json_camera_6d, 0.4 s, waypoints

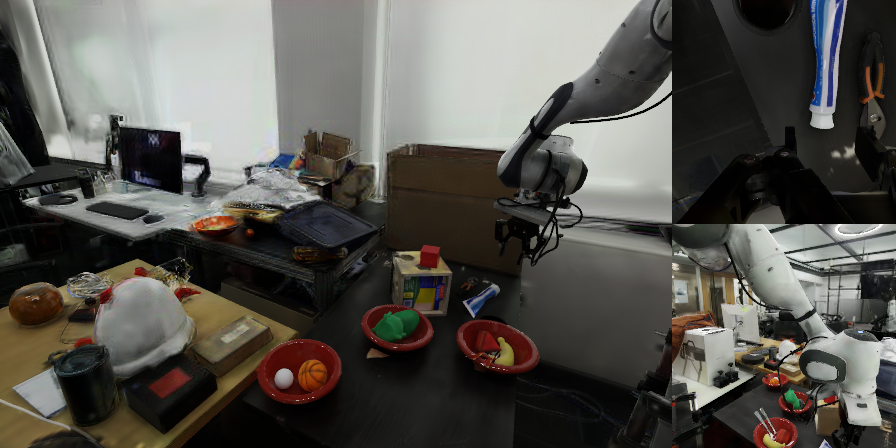R 508 96 976, -13 91 39, -66 -38 65, 49. Camera 586, 0 -94 -35
{"arm": {"position": [0.508, 0.096, 0.976], "rotation": [-0.743, 0.172, -0.647, -0.656, -0.379, 0.653], "gripper": 0.049}}

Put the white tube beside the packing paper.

{"done": true}
